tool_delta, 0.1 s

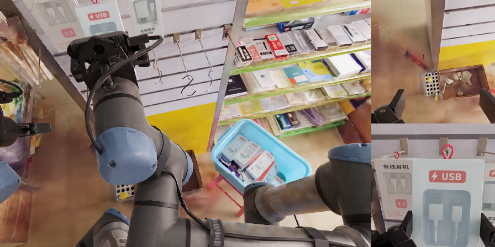R -165 341 374, -29 19 94, 95 1 30, 77. L -444 591 286, -4 88 48, 100 -1 10, 88. Camera 1869, 0 89 46, 100 0 0

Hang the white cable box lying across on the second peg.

R499501517500503501499
